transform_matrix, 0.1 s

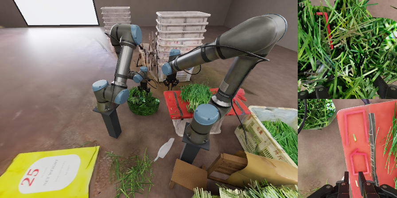R 317 -87 141, 1 -1 -100, 30 -95 2, 20. L 441 220 -98, 0 0 -100, -2 -100 0, 71. Camera -533 -241 745, 70 29 -65, 38 -92 0
right matrix: 0.954 0.299 0.005 0.317 0.299 -0.954 -0.014 -0.087 0.001 0.015 -1.000 0.141; gripper: 0.020
left matrix: 1.000 -0.021 0.003 0.441 -0.021 -1.000 -0.003 0.220 0.004 0.003 -1.000 -0.098; gripper: 0.071

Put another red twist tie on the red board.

right matrix: 0.954 0.298 0.006 0.317 0.298 -0.954 -0.014 -0.087 0.002 0.015 -1.000 0.141
left matrix: 1.000 -0.020 0.002 0.441 -0.020 -1.000 -0.004 0.220 0.002 0.004 -1.000 -0.103; gripper: 0.033
